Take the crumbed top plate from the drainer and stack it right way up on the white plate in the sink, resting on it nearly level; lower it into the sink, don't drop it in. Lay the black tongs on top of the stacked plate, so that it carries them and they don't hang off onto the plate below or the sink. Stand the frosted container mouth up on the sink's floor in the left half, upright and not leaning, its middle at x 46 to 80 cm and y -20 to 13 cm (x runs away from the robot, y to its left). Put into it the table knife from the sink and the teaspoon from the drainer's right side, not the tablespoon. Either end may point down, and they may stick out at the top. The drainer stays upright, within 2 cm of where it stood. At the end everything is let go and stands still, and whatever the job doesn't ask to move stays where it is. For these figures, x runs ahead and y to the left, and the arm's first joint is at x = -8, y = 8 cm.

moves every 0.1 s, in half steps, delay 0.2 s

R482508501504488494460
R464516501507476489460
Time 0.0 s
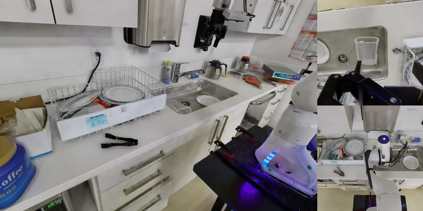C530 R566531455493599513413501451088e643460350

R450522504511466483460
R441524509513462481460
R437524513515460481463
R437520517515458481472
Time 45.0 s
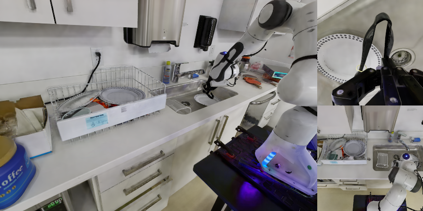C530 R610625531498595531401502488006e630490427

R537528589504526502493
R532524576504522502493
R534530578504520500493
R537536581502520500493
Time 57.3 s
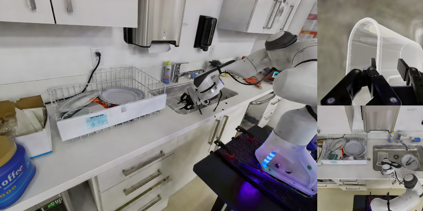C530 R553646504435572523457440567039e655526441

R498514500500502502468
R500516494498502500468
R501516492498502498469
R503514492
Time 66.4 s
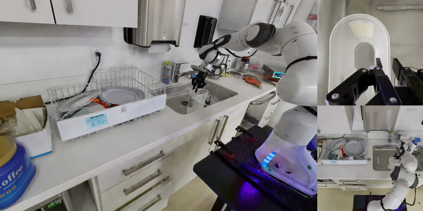C530 R582621528468591473441503580026e629511439

R440444431489506509529
R449464434489508507525
R448480432489510509517
R445490434491512511508
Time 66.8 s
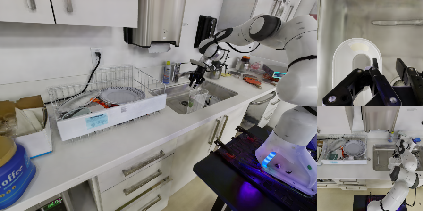C530 R574612523462588472441501581042e629505436

R440494433491514513500
R438498429489514513500
R436498427489514513500
R436500425489514515500
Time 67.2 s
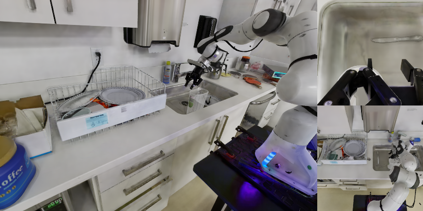C530 R564611514455584470445500583055e629500433

R455498443493510511500
R456498445493510511500
R451498444493510513500
R445498440493510515500
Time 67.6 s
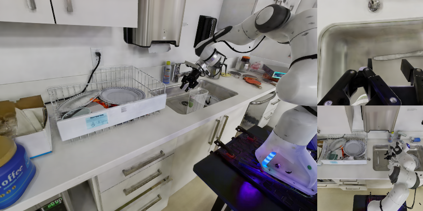C530 R554612505447578468450501586054e629497432

R439500435493510515500
R436502433493510517500
R437502435493510517500
R435506437493510517500
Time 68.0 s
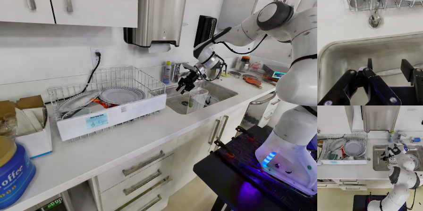C530 R545613496439572468454500589054e629495431

R433508441493510515500
R438508451495510512500
R437514459495508512500
R437520467495508512500
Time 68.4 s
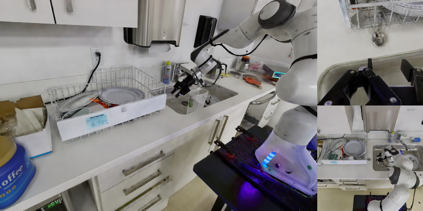C530 R535615486431566469459500591054e628495430

R440522475497506512500
R455518488497504508500
R457518493499504508500
R460514497498504506500
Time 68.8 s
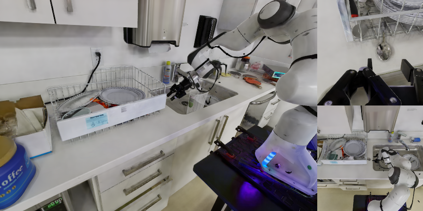C530 R527617479427562470462501593054e628496431

R458514497498502506500
R460514497498502506500
R462512501498502506500
R464510503498502506500
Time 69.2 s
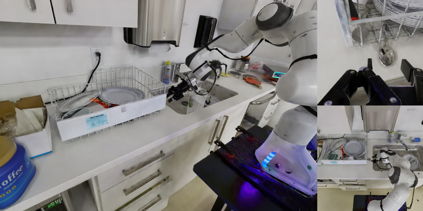C530 R523620477426560470463501593054e627498432

R466508505498502506500
R466508507500502506500
R467508509
R471506510
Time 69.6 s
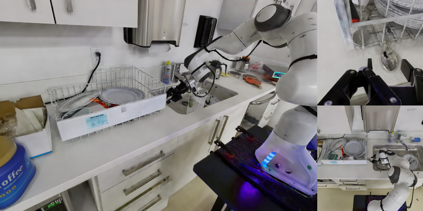C530 R521621475425559470464501593054e626500433

R473504512
R477502516
R479500516
R479500518
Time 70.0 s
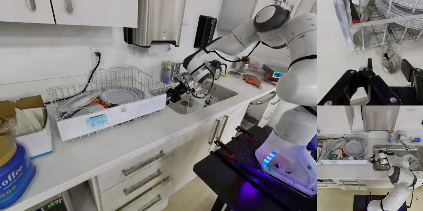C530 R520622474425559470464501593054e626501434

R479500518
R481500516
R485500511
R491500507
R496500504
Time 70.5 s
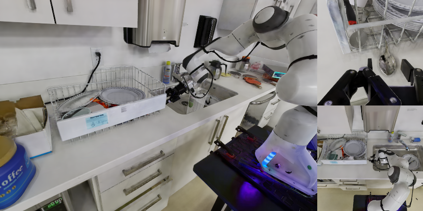C530 R518622475424558471464500593054e625502434

hold
hold
R502498498
R502498496
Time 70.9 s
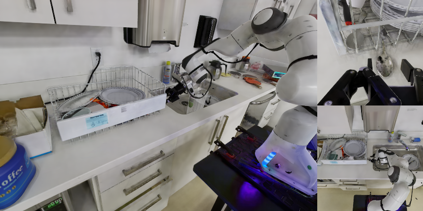C530 R517622476423557471465500594054e625503435

R502498496
R502498496
R502498496
R502498496
R502498496
R502498496
R502498496
R502498496
R504498498
R504498498
R504498498
R490508495498504498500
R475518492496508498500
R469528488498508498500
R467536491498508498500
R476542498500506498500
R484542505
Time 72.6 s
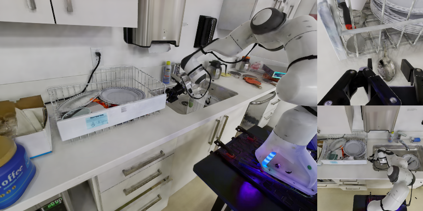C530 R514623474423557471466501594054e623503435

R489542515
R491542519502506500500
R492534521504504502500
R492528521504504502500
